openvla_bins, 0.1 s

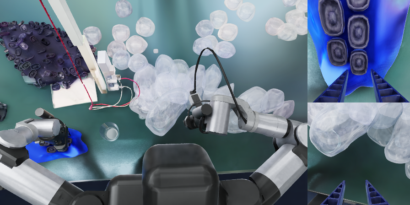R 172 86 1015, -15 11 98, 95 -25 17, 38. L -423 188 1172, 0 33 94, -10 -94 33, 43. Camera 1197, 0 -33 -94

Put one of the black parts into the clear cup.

128 128 128 128 128 128 94 128 129 129 128 128 128 108
